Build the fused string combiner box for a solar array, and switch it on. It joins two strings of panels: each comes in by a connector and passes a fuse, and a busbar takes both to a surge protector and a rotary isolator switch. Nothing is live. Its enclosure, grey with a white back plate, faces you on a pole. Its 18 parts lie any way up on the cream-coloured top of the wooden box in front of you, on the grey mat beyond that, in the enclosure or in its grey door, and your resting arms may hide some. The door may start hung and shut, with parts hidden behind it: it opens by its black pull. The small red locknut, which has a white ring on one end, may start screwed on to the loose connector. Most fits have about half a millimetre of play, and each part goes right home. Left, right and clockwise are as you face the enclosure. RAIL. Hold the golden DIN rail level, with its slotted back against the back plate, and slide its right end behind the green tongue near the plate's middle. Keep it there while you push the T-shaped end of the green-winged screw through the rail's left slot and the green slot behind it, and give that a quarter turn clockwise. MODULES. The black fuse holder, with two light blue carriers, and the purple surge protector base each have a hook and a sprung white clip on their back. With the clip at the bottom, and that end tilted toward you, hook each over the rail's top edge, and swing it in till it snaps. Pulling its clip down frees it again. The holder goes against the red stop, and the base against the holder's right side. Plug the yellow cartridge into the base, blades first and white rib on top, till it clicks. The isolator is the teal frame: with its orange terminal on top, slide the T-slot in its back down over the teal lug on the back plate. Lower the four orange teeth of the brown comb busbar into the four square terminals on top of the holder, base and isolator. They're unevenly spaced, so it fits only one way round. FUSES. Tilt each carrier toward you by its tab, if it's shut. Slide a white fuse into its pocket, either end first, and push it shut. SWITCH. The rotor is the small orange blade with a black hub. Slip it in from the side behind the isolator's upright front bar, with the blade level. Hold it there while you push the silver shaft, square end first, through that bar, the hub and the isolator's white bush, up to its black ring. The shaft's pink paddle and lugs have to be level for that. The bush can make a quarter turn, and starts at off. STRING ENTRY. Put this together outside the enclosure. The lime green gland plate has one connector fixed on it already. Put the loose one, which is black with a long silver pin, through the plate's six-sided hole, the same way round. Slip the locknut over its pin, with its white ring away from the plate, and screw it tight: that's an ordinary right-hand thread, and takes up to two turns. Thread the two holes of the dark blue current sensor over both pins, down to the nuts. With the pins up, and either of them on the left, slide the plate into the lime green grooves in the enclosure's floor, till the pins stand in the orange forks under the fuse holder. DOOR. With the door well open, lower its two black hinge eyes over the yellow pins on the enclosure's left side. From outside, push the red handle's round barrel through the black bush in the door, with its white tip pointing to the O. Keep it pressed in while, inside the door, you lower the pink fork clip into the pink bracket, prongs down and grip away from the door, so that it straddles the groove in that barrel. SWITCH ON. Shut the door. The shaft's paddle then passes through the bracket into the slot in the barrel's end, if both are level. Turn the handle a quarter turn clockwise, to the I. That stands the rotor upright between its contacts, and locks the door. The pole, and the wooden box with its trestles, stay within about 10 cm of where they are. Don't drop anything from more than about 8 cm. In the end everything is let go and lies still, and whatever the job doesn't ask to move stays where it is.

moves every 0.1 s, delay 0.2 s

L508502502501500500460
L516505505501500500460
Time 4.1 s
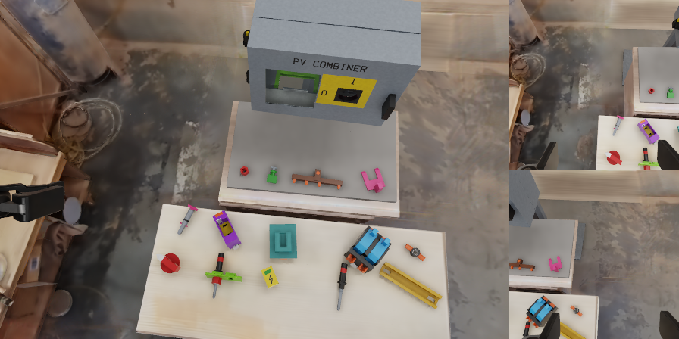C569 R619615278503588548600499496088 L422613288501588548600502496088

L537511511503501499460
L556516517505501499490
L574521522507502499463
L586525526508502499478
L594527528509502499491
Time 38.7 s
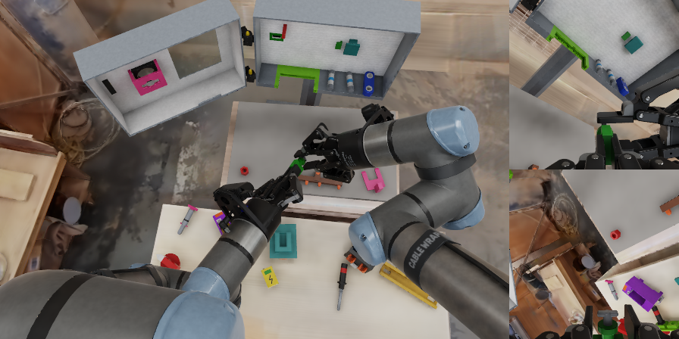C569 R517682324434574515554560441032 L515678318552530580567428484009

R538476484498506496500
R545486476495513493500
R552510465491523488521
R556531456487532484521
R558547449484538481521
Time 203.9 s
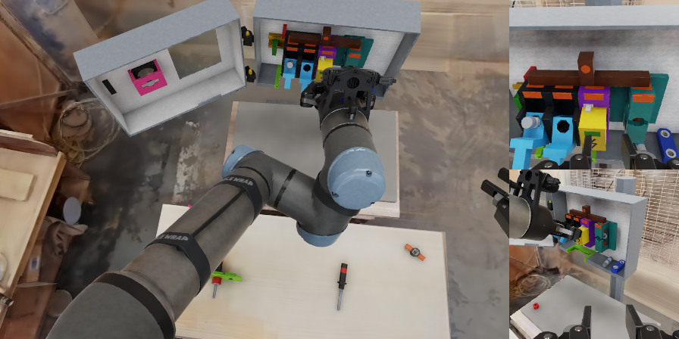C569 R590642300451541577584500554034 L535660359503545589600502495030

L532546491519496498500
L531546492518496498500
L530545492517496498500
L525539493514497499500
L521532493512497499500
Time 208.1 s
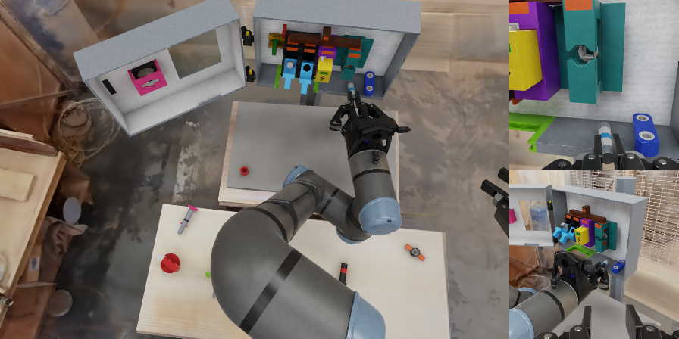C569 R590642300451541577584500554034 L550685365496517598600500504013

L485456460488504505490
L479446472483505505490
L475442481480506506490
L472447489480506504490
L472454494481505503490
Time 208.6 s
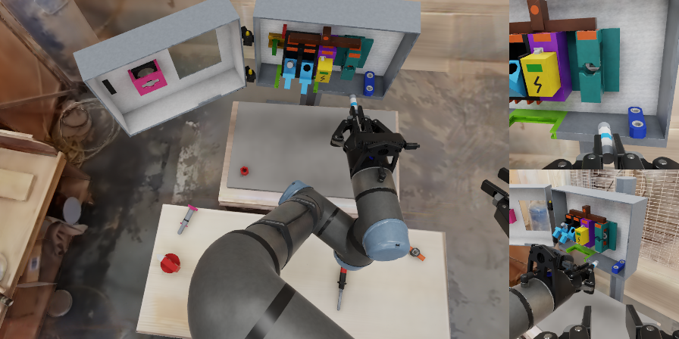C569 R590642300451541577584500554034 L548676352498525597600504501013

L473462497482505502490
L475467499483504501490
L476472500484503501490
L477475501485503500490
L477478502486502500490
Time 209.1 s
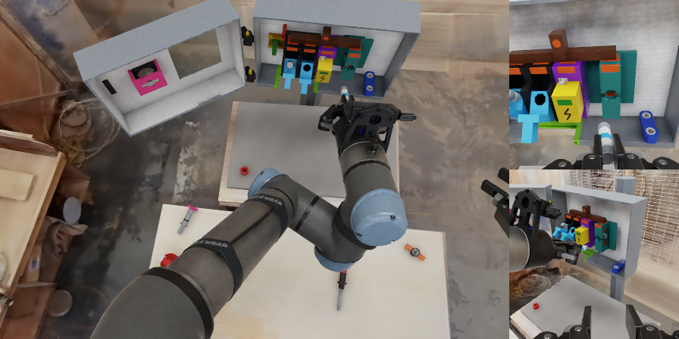C569 R590642300451541577584500554034 L540663351502544590600507494013

L477480503486502500490
L477481504486502499490
L477481504486502499490
L478480505486502499490
L478480505486502499490
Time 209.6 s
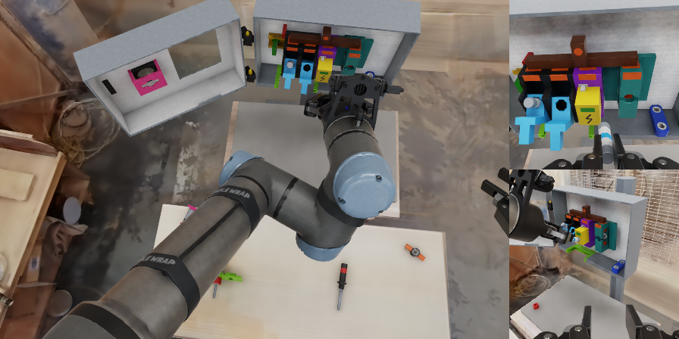C569 R590642300451541577584500554034 L533657352504559581599505491013

L478480505486502499490
L477480505486502499490
L478482506487502499490
L479483506487502499490
L482486508489502499490
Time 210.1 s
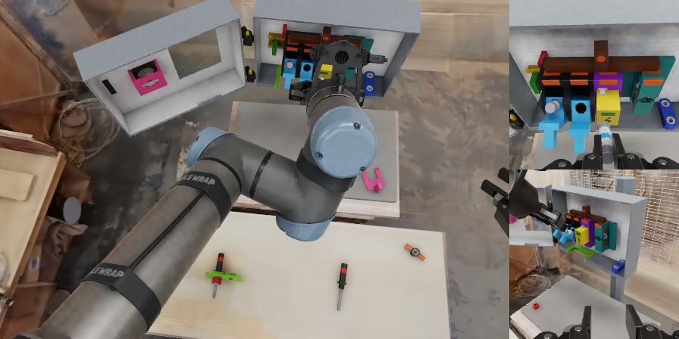C569 R590642300451541577584500554034 L527653353506569572599503488013

L484489509490502499490
L487493511492502499490
L490497512493501499490
L494502513495501499490
L498506514
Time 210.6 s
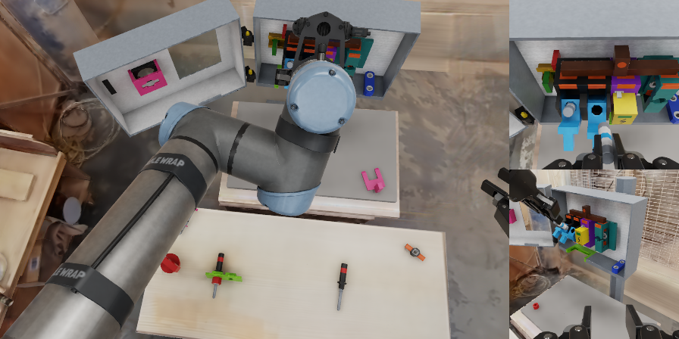C569 R590642300451541577584500554034 L521650356509578562599500486013

L500510514
L501510513
L501509511
L502507509
L501504506
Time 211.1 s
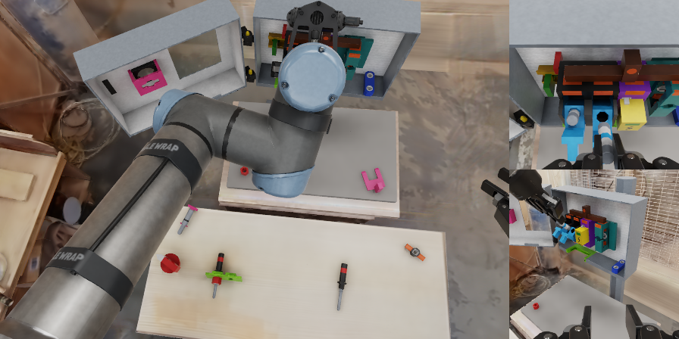C569 R590642300451541577584500554034 L520652360509580560599499486013

L501502504
L501500502
hold
L501498501
L501498501
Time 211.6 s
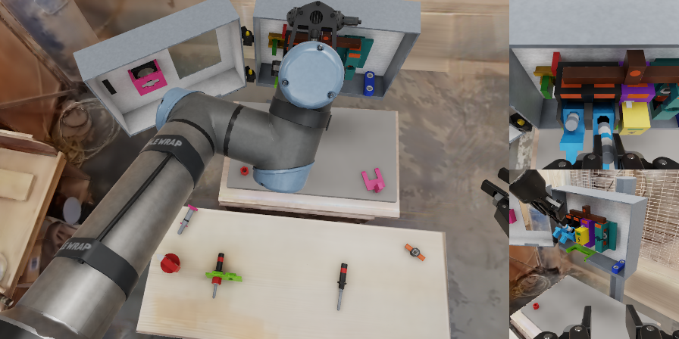C569 R590642300451541577584500554034 L520654361509580560599499486013

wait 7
L499501501499500501490
L500501502498500501490
L500501503497501501490
L500501503496501501490
L500501504496501500490
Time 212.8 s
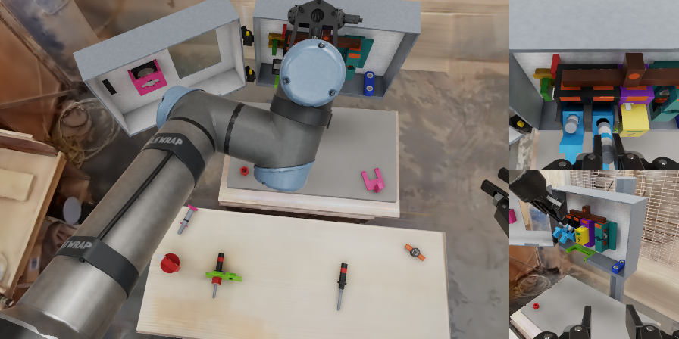C569 R590642300451541577584500554034 L521654362509580560599499485013

L500500504496501500490
L500501504497500500490
L500501503
L500502503
L500502503
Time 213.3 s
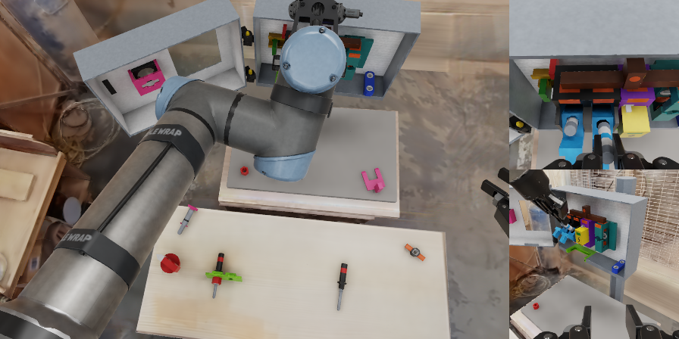C569 R590642300451541577584500554034 L521654363509582556599499485013

L500502503
L500502502
L500502502
L500502502
L500502502
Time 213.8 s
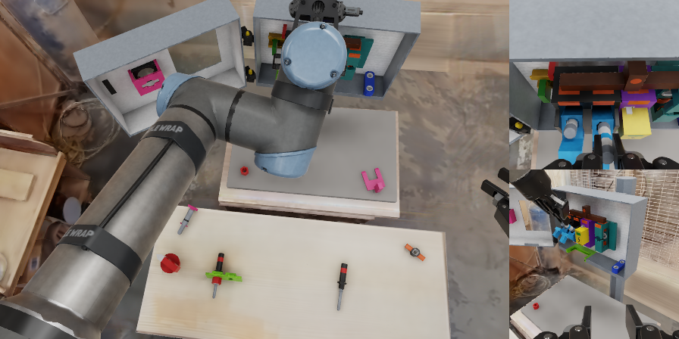C569 R590642300451541577584500554034 L521655364509582556599499485013

L500502503
L500502503
L501502503
L501502503
L501503503
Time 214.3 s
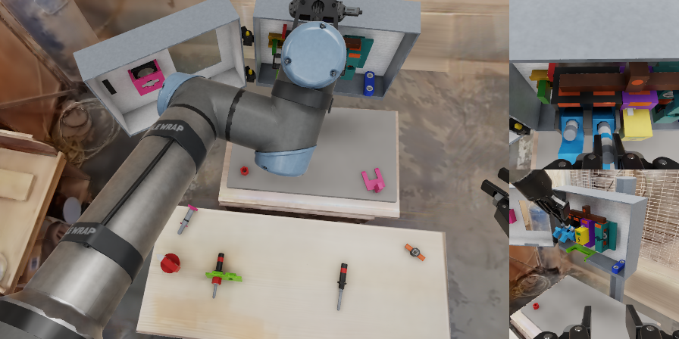C569 R590642300451541577584500554034 L521655364509582556599499485013

L501502503
L501502503
L501502503
L501503503
L501502503
